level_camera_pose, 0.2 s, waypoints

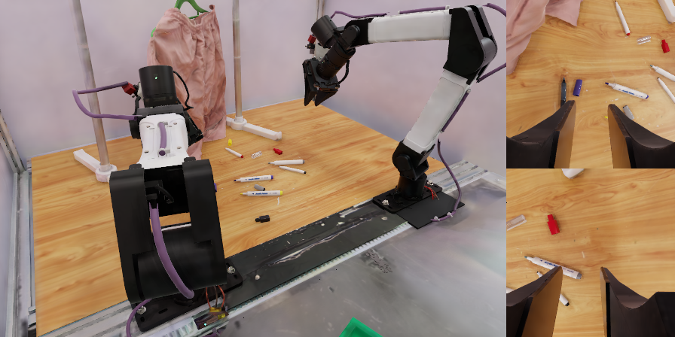R 174 353 971, -35 77 54, 92 18 35, 34. L -152 344 685, -9 42 90, 83 -46 30, 29. Camera 532, 0 52 85, 100 0 0
R543588493465577554592518535034 L462586421491542590583454530029

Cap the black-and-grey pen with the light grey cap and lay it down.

R537591493475582552597523510034 L463589423490552585587463532028
